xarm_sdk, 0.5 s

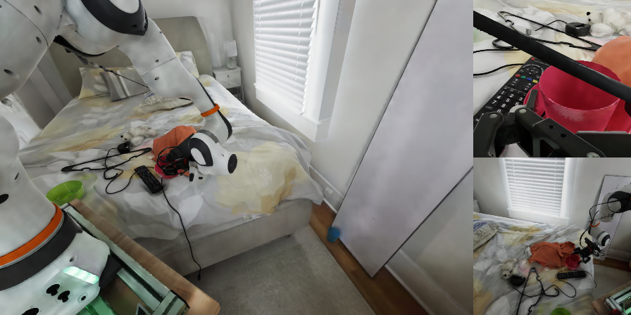R 205 -437 49, 97 5 -25, 6 -100 2, 89. Camera -425 -42 527, 46 -67 -59, -86 -51 -8
arm.set_servo_cartesian([205.1, -437.3, 49.4, 174.4, -75.6, 8.7])
arm.set_gripper_position(848)

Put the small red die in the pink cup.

arm.set_servo_cartesian([226.5, -412.9, 142.8, 172.5, -66.9, 14.3])
arm.set_gripper_position(794)
